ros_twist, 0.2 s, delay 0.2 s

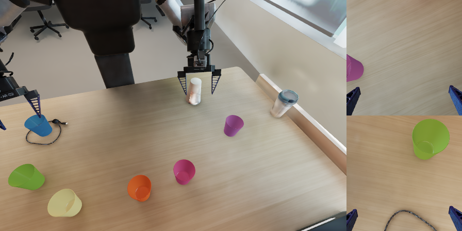R 375 -338 185, 51 14 -85, 25 -97 0, 103. L 409 313 199, 58 -10 -81, -36 -92 -14, 103. Camera 852 62 645, -61 20 -77, 28 96 2

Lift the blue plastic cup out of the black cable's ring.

right_twist: {linear: {x: -0.113, y: -0.033, z: -0.063}, angular: {x: -0.17, y: 0.68, z: -0.04}}
right_gripper: {position: 0.097}
left_twist: {linear: {x: -0.058, y: 0.005, z: -0.029}, angular: {x: 0.44, y: 0.53, z: -0.13}}
left_gripper: {position: 0.103}
